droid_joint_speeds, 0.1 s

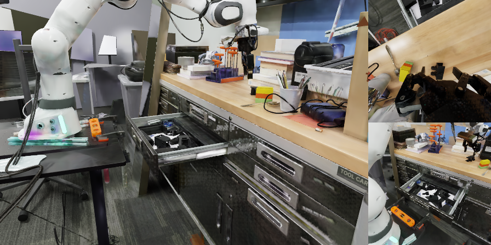R joints 1 39 -11 -73 9 121 10, 768 -93 82, 12 0 -99, 36 93 4, 84. Camera 135 -1100 257, 30 90 -31, 95 -32 0

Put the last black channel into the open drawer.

[-0.02, 0.13, 0.00, 0.24, 0.02, -0.08, 0.06, 0.00]
